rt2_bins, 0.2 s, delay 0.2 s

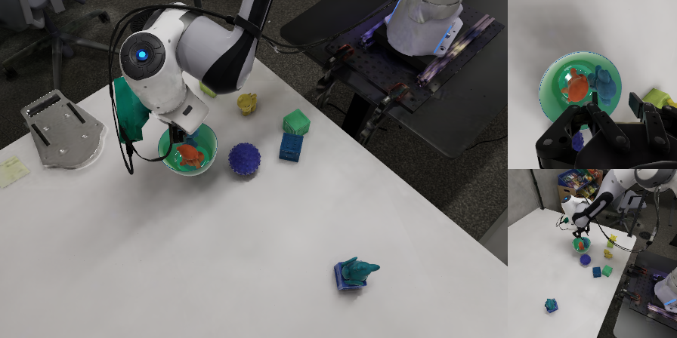R 621 -232 131, -15 -25 -96, -55 -78 29, 52. Camera 805 234 826, -30 -33 -90, -73 69 -1

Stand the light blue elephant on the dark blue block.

0 128 128 128 128 128 128 102
